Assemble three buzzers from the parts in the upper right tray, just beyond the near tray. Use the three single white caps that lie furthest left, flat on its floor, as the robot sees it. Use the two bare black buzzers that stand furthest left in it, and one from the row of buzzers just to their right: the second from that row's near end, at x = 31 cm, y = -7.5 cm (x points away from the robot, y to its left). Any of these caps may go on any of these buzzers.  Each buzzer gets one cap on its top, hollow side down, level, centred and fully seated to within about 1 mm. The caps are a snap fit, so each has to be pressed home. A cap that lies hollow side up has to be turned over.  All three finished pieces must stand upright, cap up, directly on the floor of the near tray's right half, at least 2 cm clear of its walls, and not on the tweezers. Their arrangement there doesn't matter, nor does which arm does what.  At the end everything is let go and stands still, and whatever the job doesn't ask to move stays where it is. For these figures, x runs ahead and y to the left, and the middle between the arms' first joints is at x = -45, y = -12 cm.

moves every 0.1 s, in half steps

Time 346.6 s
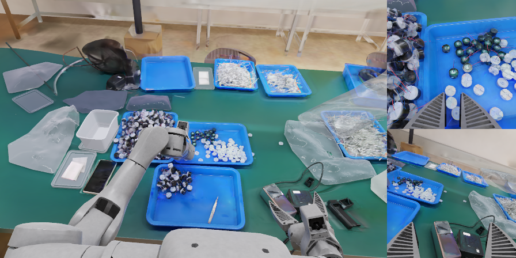C541 R581665370504539592595471509119e550626210 L499704449508580560599500487023e440644337

L496508500
L496508500
L496508500
L496508500
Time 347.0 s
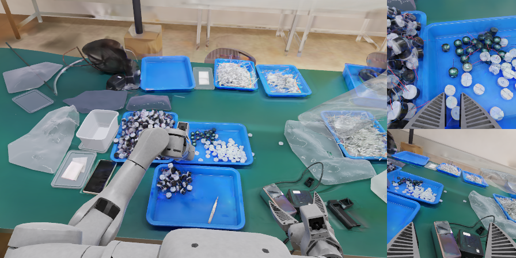C541 R581665370504539592595471509119e550626210 L499705450508580560599500487023e440644337

L494508500
L494510500e492494502
L500500500
L500500500500500500500
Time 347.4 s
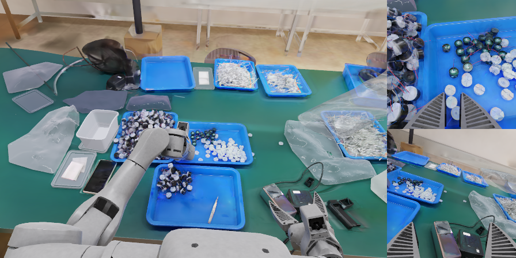C541 R581665370504539592595471509119e550626210 L499705450508579560599500487023e440644337

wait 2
L502504498
L506508498
L504506498500500500487
L502506498500500500487
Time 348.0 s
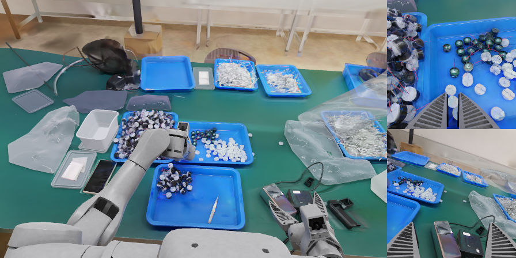C541 R581665370504539592595471509119e550626210 L499705450508579561599500487016e440644337

L504506496498502500494
L504506496498502500494
L504506496500502500494
L504506496
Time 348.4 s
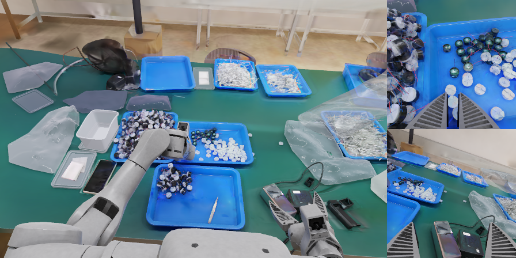C541 R581665370504539592595471509119e550626210 L499705450508579561599500487016e440644337

L504506496
L502506496
L502506496
L502506496
L504506496
L504472496
L502438496
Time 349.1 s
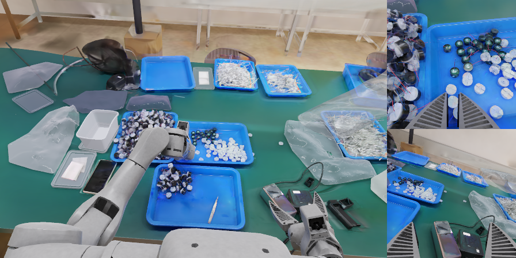C541 R581665370504539592595471509119e550626210 L499702450508579560599500487016e440643338

L505448524
L506480550
L497492562498500502490
L491490564
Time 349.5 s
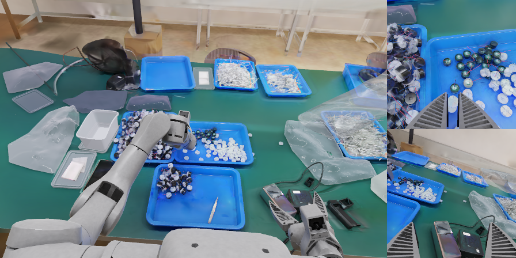C541 R581665370504539592595471509119e550626210 L500699458508580559599500486016e442637344

L496488544502498500504
L496490536
L498494536
L496492536500500502490
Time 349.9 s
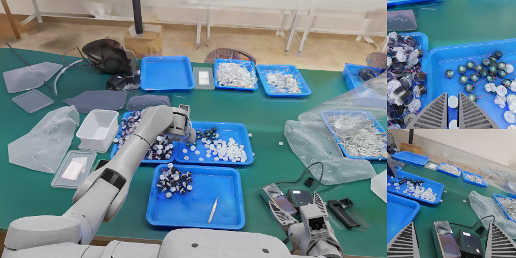C541 R581665370504539592595471509119e550626210 L499698465508580559599500487016e444630350

L497492530
L498484534500500500504
L498476538
L497478528
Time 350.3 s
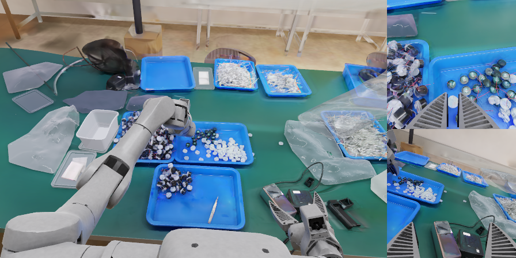C541 R581665370504539592595471509119e550626210 L499695471508581559599500486016e445624354

L499488512502500502490e498480510
L498496504e496488506
L490496506500500500504
L496498504
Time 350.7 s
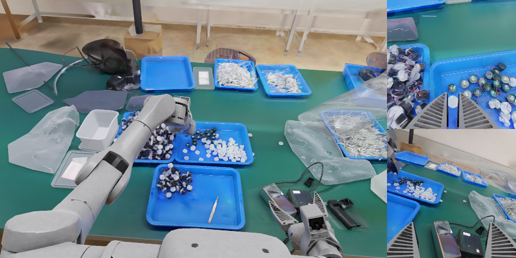C541 R581665370504539592595471509119e550626210 L499694472508580559599500486016e445621355

hold
L498498500500500500490
hold
L500500500500500500504
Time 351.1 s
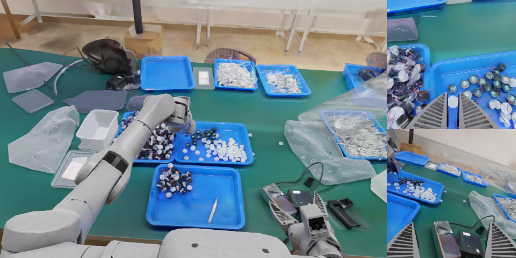C541 R581665370504539592595471509119e550626210 L499694472508580559599500486016e445621355

hold
hold
L502502502500500500490
L502504506
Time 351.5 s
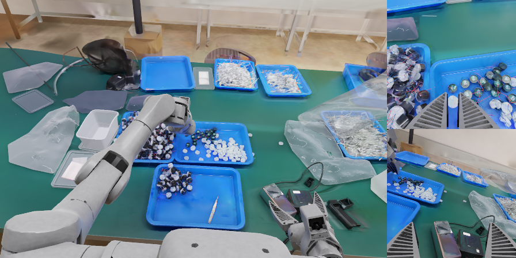C541 R581665370504539592595471509119e550626210 L499695472508581559599500486016e445621356

L503502512500500500504
L501500512
L499498512
L501500512
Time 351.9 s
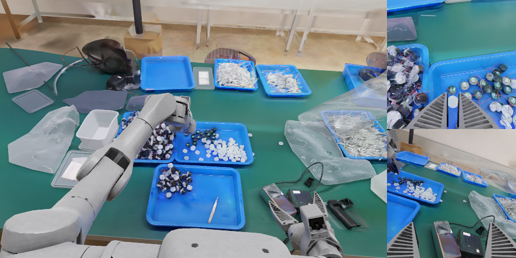C541 R581665370504539592595471509119e550626210 L500695474508581558599500486016e446619357

L501502512502500500490
L501500512
L497500512500500502504
L499500512
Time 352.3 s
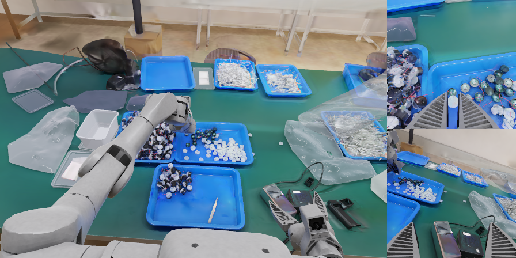C541 R581665370504539592595471509119e550626210 L500696476508581558599500486016e448617358

L501498514
L501500512502500500490
L499500512
L499502512502498500504
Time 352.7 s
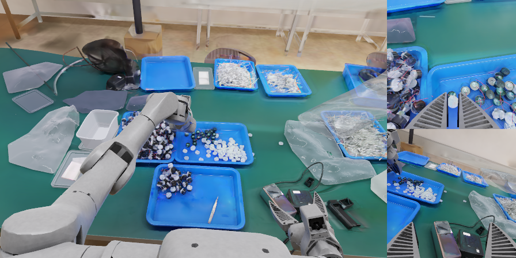C541 R581665370504539592595471509119e550626210 L500697477509581559599500486016e449615359

L501500512
L500500510
L500502510500500502490
L500504510
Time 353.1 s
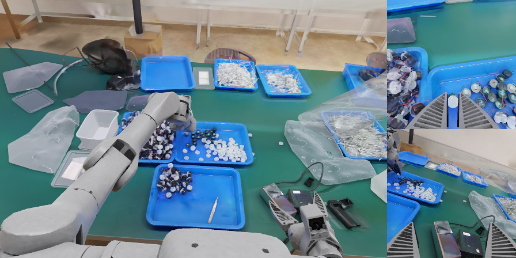C541 R581665370504539592595471509119e550626210 L500698479508581558599500486016e451613360

L501502512502500500504
L498502510
L498504506
L498506506500500502490
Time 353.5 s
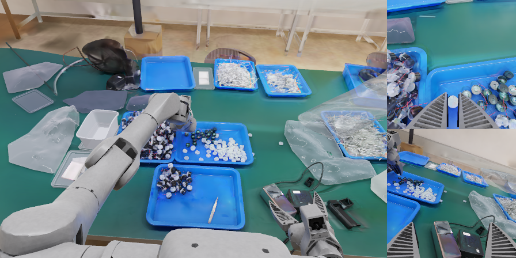C541 R581665370504539592595471509119e550626210 L500699480508581559599500486016e452612360

L500508506
L500504506502500502504
L500504504
L498508502
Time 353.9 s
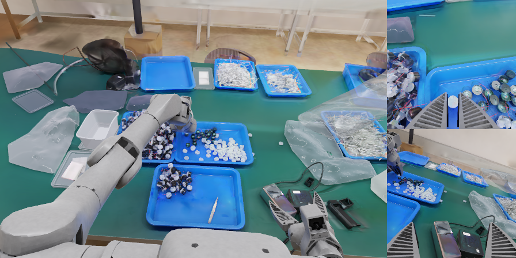C541 R581665370504539592595471509119e550626210 L500700480508580559599500486016e453611360

L498510502500500500490
L498510500
L498508502502500502504
L500508504
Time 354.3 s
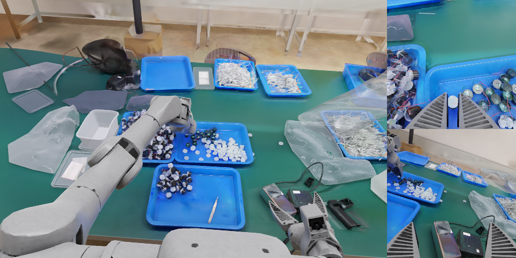C541 R581665370504539592595471509119e550626210 L500702480508580559599500487016e454611360

L500508502
L498508500500502500490
L498508502
L494510502500500502504
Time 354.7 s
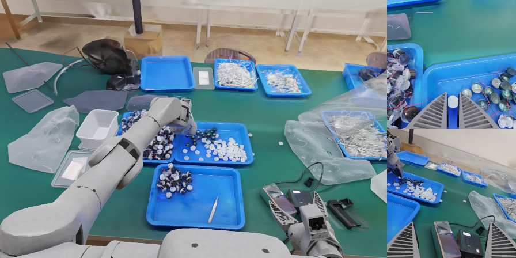C541 R581665370504539592595471509119e550626210 L501703481509580559599499486016e454611360

L494510502
L500500500500500500500
L500500500
L500502500500500500490
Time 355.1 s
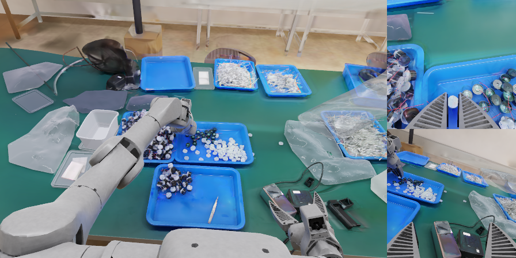C541 R581665370504539592595471509119e550626210 L501703481509580559599499486016e455611361

hold
L500494500500500500504
L500488500
L500472492
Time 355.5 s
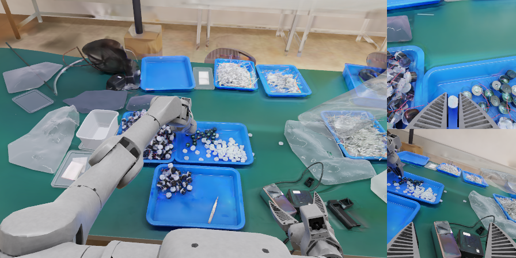C541 R581665370504539592595471509119e550626210 L501700481509580559599499486016e453611360

L499458488
L502456464500502502490
L503458444
L505466432500502500504
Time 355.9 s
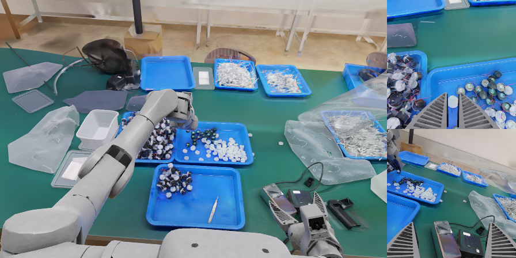C541 R581665370504539592595471509119e550626210 L502691475509580560599500486016e447618357

L505470432
L504488456
L503502484
L502504496498500500490
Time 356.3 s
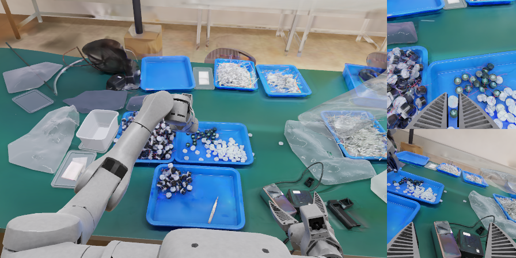C541 R581665370504539592595471509119e550626210 L502687467509580559599499486016e444626353

hold
L502500498500500500504
hold
hold
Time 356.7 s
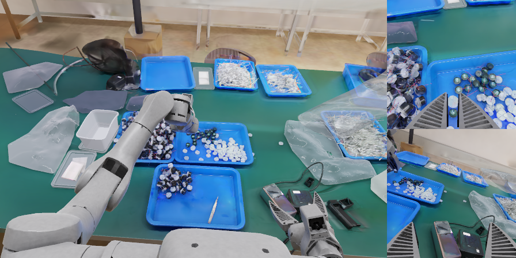C541 R581665370504539592595471509119e550626210 L502687467509580559599499486016e444626353

hold
L500502500500500502490
L500496502e498498500
L500482502506506502504e482500497
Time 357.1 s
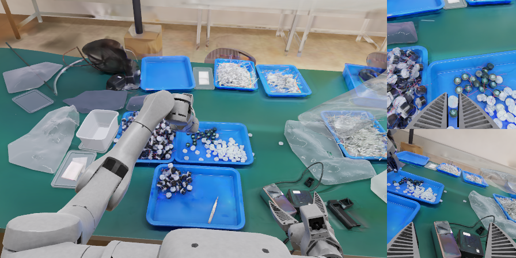C541 R581665370504539592595471509119e550626210 L502686467509580560599500485016e443626352

L506468498514512501500e459502490
L511464485518518503500e443502483
L520472463518524505500e431500477
L535490428514530505500e425496472
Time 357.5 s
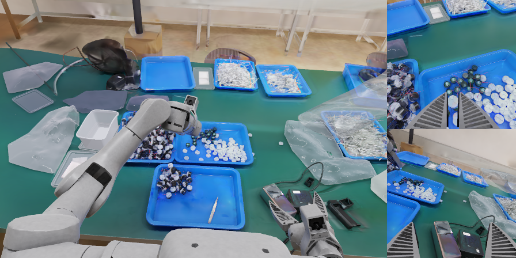C541 R581665370504539592595471509119e550626210 L507680462516574566596504472016e435626350

L545516390506536504500e420494466
L547540356498538504500e420490462
L542560328492538504500e424486462
L531564318488534503490e430484461
